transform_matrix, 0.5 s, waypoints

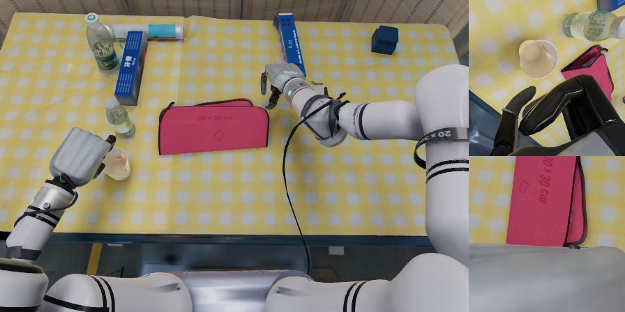R 506 -93 99, -15 44 -89, 98 17 -9, 40, tips -14 97 122, -25 130 136, -30 87 92, -42 91 72, -59 88 68. L 311 281 145, 31 -23 -92, 83 -40 38, 29, tips 5 94 117, 25 119 137, 32 81 94, 39 80 74, 53 87 60. Camera 12 13 855, 40 -3 -92, 1 -100 4
right matrix: -0.115 0.981 -0.153 0.506 0.884 0.172 0.435 -0.093 0.453 -0.085 -0.887 0.099; gripper: 0.040; thumb: -0.014 0.097 0.122; index: -0.025 0.130 0.136; middle: -0.030 0.087 0.092; ring: -0.042 0.091 0.072; little: -0.059 0.088 0.068
left matrix: 0.456 0.834 0.311 0.311 0.887 -0.398 -0.234 0.281 -0.072 0.383 -0.921 0.145; gripper: 0.029; thumb: 0.005 0.094 0.117; index: 0.025 0.119 0.137; middle: 0.032 0.081 0.094; ring: 0.039 0.080 0.074; little: 0.053 0.087 0.060

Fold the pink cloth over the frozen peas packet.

right matrix: -0.120 0.985 -0.126 0.496 0.881 0.164 0.444 -0.112 0.458 -0.058 -0.887 0.102; gripper: 0.046; thumb: -0.014 0.097 0.121; index: -0.025 0.129 0.136
left matrix: 0.456 0.834 0.311 0.311 0.887 -0.398 -0.234 0.281 -0.072 0.383 -0.921 0.144
